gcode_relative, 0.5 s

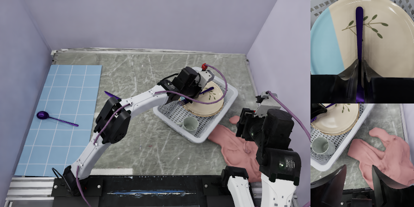R 157 -323 280, 82 -9 -57, -11 -99 -1, 46. L 389 -204 117, 41 -70 -59, -86 -51 -1, 7. Camera -171 7 961, 52 -2 -86, -1 -100 2

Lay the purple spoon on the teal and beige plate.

T2 G91 G1 X-0.7 Y2.3 Z6.7 A-0.2 B0.1 C0.3 S19.6
